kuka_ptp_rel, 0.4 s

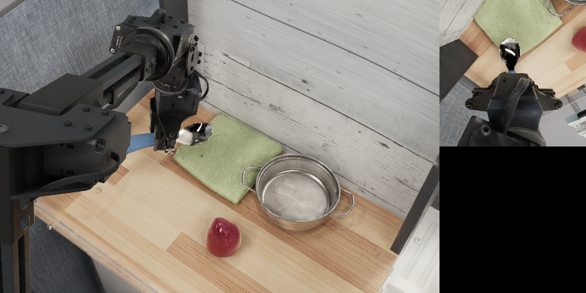R joints 22 28 0 10 64 58, 339 155 61, -11 12 -99, -68 -74 -2, 19. Camera 35 -158 612, 48 36 -80, 59 -80 0

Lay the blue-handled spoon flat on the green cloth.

PTP_REL {A1 -7.06, A2 5.92, A3 -5.86, A4 0.56, A5 -0.73, A6 1.05}
GRIP(0.0)
